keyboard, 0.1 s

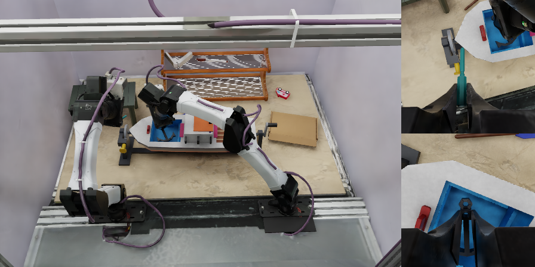R -156 1034 948, -22 81 54, 92 0 39, 15. L -278 877 825, 16 70 70, 98 0 -22, 11. Camera 1172, 0 75 66, 100 0 0

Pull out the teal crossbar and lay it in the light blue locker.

R> f3 x15 L> x11
